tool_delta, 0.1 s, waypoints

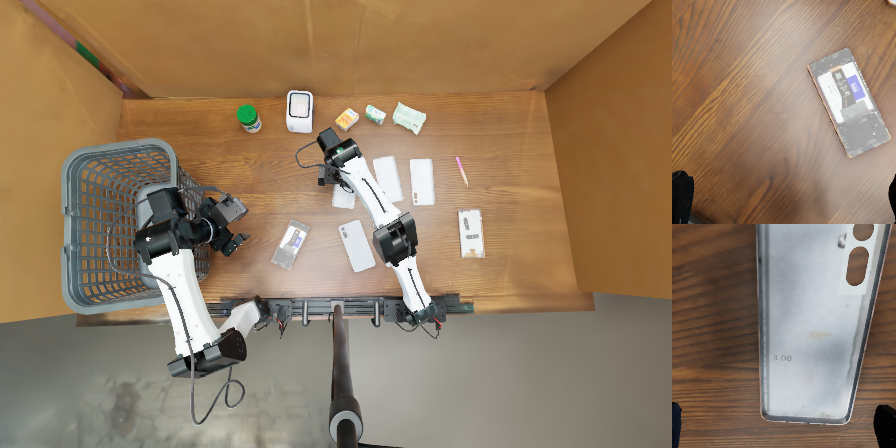R 8 937 281, -3 100 2, 100 3 -9, 94. L -274 766 116, 33 90 30, 64 2 -77, 95. Camera 1019, 0 99 15, 100 0 0

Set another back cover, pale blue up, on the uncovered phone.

R507511524496497499501 L500500500501500500501
